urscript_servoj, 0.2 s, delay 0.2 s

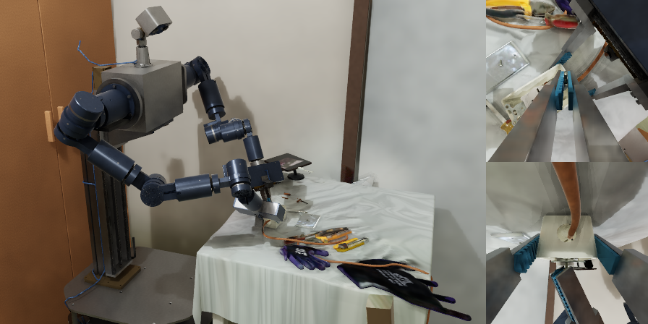R joints 142 -105 68 45 51 -72 -63, 501 -43 33, 7 76 -65, -100 10 0, 61. L joints -123 -118 151 -65 -3 77 -30, 502 -44 73, 39 -32 -86, -62 -79 1, 5. Camera 994 -1677 871, -32 88 -34, 94 34 0
servoj([2.4720, -1.8378, 1.1907, 0.7855, 0.8920, -1.2546, -1.0920]) # right
rq_move(87) # right
servoj([-2.1473, -2.0551, 2.6377, -1.1388, -0.0554, 1.3457, -0.5162]) # left
rq_move(240) # left

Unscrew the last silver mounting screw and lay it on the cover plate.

servoj([2.4696, -1.8379, 1.1915, 0.7836, 0.8954, -1.2608, -1.0940]) # right
rq_move(109) # right
servoj([-2.1217, -2.1413, 2.6651, -1.0591, 0.0983, 1.4037, -0.7678]) # left
rq_move(255) # left
